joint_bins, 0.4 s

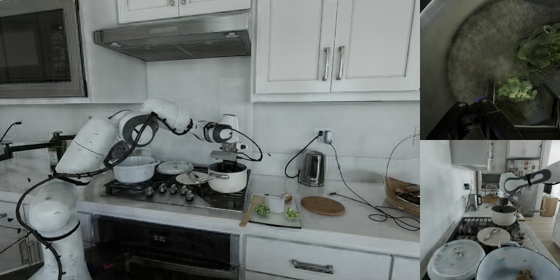R joints -8 34 14 -77 -8 113 -21, 729 34 78, 4 1 -100, -44 90 -1, 53. Camera 52 -815 476, 54 83 -16, 84 -55 -1

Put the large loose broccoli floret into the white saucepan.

128 126 129 134 130 119 127 156
